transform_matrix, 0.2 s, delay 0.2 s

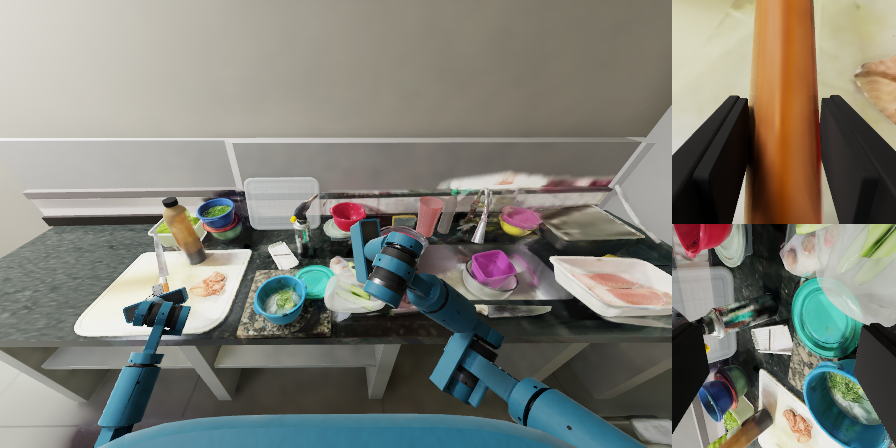R 533 -61 318, 69 17 -71, -70 -12 -71, 62. L 555 579 84, 61 45 -65, 55 -83 -7, 28. Base. Camera 57 3 763, 81 -2 -58, -1 -100 1
right matrix: 0.201 -0.698 0.687 0.533 -0.979 -0.119 0.165 -0.061 -0.034 -0.706 -0.708 0.318; gripper: 0.062
left matrix: 0.573 0.548 0.609 0.555 0.314 -0.833 0.455 0.579 0.757 -0.069 -0.650 0.084; gripper: 0.028
base: 0.000 0.000 0.000

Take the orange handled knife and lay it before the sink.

right matrix: 0.199 -0.699 0.687 0.533 -0.979 -0.118 0.163 -0.061 -0.033 -0.706 -0.708 0.318; gripper: 0.061
left matrix: 0.301 0.585 0.753 0.555 0.178 -0.810 0.559 0.566 0.937 -0.034 -0.348 0.178; gripper: 0.000
